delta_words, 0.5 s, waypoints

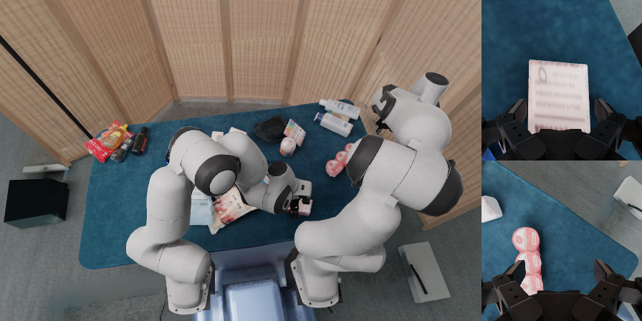R 584 931 622, 0 100 0, 64 0 -77, 85. L 236 1145 414, 37 92 -9, -21 -1 -98, 85. Camera 1162, -1 87 49, 100 2 0

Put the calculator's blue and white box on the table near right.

R left 77 down 27 away 1 tipnear 5 tipleft 7 close 25 L left 20 up 66 away 5 ccw 1 tipleft 1 close 1
